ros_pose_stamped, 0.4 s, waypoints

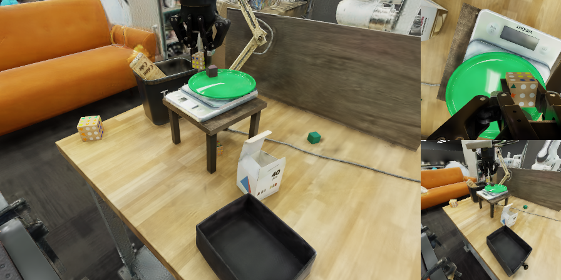R 621 -5 259, 2 0 -100, -19 98 -1, 30. Camera 204 -387 457, 60 52 -61, 64 -76 -1
pose: {position: {x: 0.6206, y: -0.0053, z: 0.2593}, orientation: {x: -0.096, y: 0.995, z: -0.002, w: 0.011}}
gripper: {position: 0.0296}

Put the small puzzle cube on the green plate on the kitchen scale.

pose: {position: {x: 0.6469, y: -0.0184, z: 0.2397}, orientation: {x: -0.114, y: 0.993, z: 0.000, w: -0.001}}
gripper: {position: 0.0000}
